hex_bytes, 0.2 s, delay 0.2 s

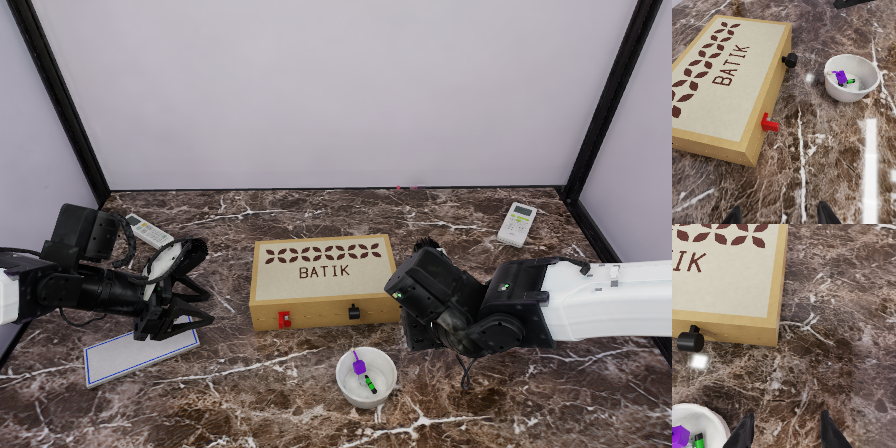R 128 544 430, -8 72 68, 99 -2 15, 38. L -202 525 431, 77 58 26, 33 -1 -94, 45. Camera 663, -1 65 76, 100 1 0

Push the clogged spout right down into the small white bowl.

76671A80386B7C677A99E8008008008008007F685F
